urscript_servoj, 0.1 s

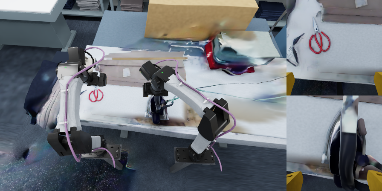R joints 44 96 89 -68 9 37, 277 -23 192, 29 6 -95, 10 -99 -3, 71. L joints 9 74 84 -73 4 8, 286 285 271, 46 0 -89, 0 -100 0, 92. Camera -164 12 926, 50 3 -87, 5 -100 0
servoj([0.7650, 1.6724, 1.5506, -1.1879, 0.1642, 0.6461]) # right
rq_move(61) # right
servoj([0.1603, 1.2933, 1.4662, -1.2673, 0.0682, 0.1398]) # left
rq_move(3) # left

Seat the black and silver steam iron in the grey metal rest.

servoj([0.8621, 1.7604, 1.7300, -1.2775, 0.2564, 0.7476]) # right
rq_move(28) # right
rq_move(0) # left
